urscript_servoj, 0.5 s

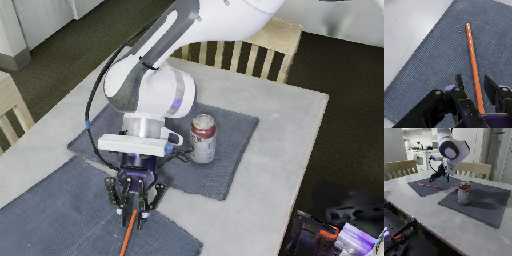R joints -36 39 29 -117 29 126 45, 514 76 66, -19 70 -69, 98 21 -5, 33. Camera 190 504 798, 30 -68 -67, -92 -40 0
servoj([-0.6283, 0.6877, 0.5030, -2.0367, 0.5137, 2.1987, 0.7822])
rq_move(159)

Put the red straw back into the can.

servoj([-0.6371, 0.7719, 0.5234, -1.9464, 0.5237, 2.1261, 0.7194])
rq_move(157)
